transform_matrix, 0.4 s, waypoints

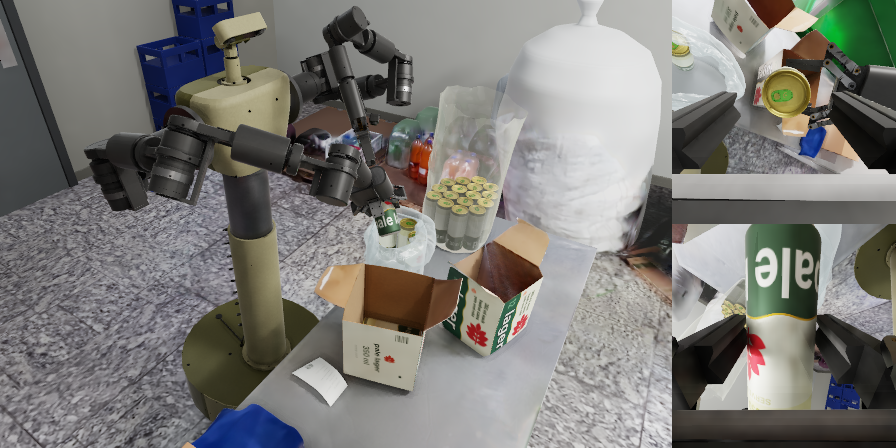R 480 -9 361, -10 68 -73, -78 -50 -36, 56. L 416 36 446, 56 -31 -77, 38 -73 57, 75. Camera 935 -886 982, -46 68 -56, 83 56 0
right matrix: 0.615 -0.783 -0.099 0.480 -0.534 -0.504 0.679 -0.009 -0.581 -0.365 -0.728 0.361; gripper: 0.056
left matrix: 0.737 0.376 0.561 0.416 0.610 -0.727 -0.314 0.036 0.290 0.574 -0.766 0.446; gripper: 0.075

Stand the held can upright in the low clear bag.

right matrix: 0.619 -0.780 -0.092 0.453 -0.534 -0.504 0.679 0.008 -0.576 -0.371 -0.728 0.401; gripper: 0.041
left matrix: 0.737 0.376 0.561 0.416 0.610 -0.728 -0.314 0.036 0.290 0.574 -0.766 0.446; gripper: 0.077
